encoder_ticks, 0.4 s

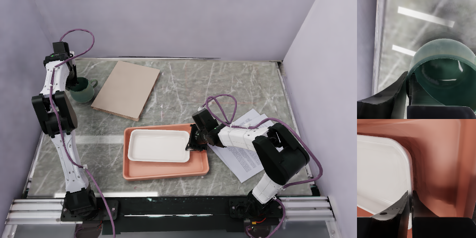R joints 36 95 45 -9 -7 45, 250 -63 27, 33 40 -85, -3 -90 -44, 6. L joints 13 139 127 -50 -12 5, 528 471 81, 39 31 -87, 24 -94 -23, 6. Camera -190 6 966, 52 -3 -85, -2 -100 2
2462,3125,2557,1945,1963,2557,6,2196,3634,3498,1473,1912,2105,6

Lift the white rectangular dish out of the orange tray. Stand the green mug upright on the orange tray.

2451,3044,2645,1789,1953,2546,0,2188,3566,3516,1402,1911,2097,0
